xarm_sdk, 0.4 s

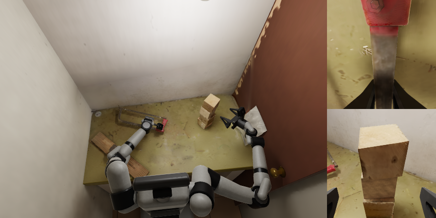R 442 -434 298, 80 56 -21, 57 -82 -1, 89. L 539 79 49, 20 13 -97, -93 34 -14, 18. Camera -138 -10 1304, 55 -3 -84, -10 -99 -3
right.set_servo_cartesian([442.3, -433.9, 297.7, -176.2, -77.9, 30.8])
right.set_gripper_position(839)
left.set_servo_cartesian([539.1, 79.3, 49.1, -171.5, 11.0, -108.2])
left.set_gripper_position(174)

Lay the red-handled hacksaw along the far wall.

right.set_servo_cartesian([442.3, -434.0, 297.8, -176.3, -77.9, 30.8])
right.set_gripper_position(846)
left.set_servo_cartesian([593.4, 117.6, 43.9, -163.9, 8.2, -90.7])
left.set_gripper_position(0)
